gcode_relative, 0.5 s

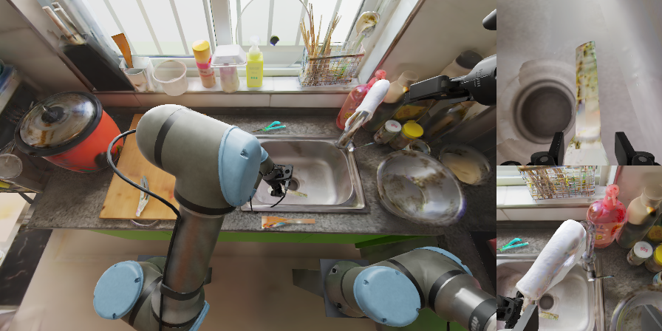R 376 -369 609, 52 1 -85, 0 -100 -1, 88. L 379 -143 36, -10 -45 -89, -98 21 0, 48. Camera 51 -1 941, 44 2 -90, 2 -100 -2

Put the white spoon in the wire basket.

T2 G91 G1 X-1.1 Y-5.8 Z-10.3 A0.0 B0.0 C0.0 S47.5
